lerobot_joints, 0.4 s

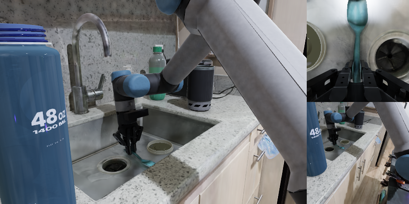R joints -204 -43 81 -118 -92 -193, 669 -158 23, -17 3 -99, 18 98 0, 14. Camera 142 382 410, 59 -77 -26, -79 -61 0
{"j1.pos": -203.7, "j2.pos": -43.2, "j3.pos": 81.1, "j4.pos": -118.3, "j5.pos": -92.3, "j6.pos": -193.3, "grip.pos": 16}

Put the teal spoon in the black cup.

{"j1.pos": -206.1, "j2.pos": -52.3, "j3.pos": 83.0, "j4.pos": -115.0, "j5.pos": -94.3, "j6.pos": -182.3, "grip.pos": 0}
